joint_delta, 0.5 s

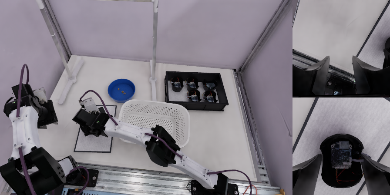R joints 72 153 140 -42 25 30, 245 266 40, 57 36 -74, 55 -84 2, 67. L joints 36 65 55 -55 2 8, 187 440 141, 35 19 -92, 47 -88 0, 42. Camera -128 1 874, 56 3 -83, 9 -100 3

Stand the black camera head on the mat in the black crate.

R488378455484494486487 L500500500500500500499
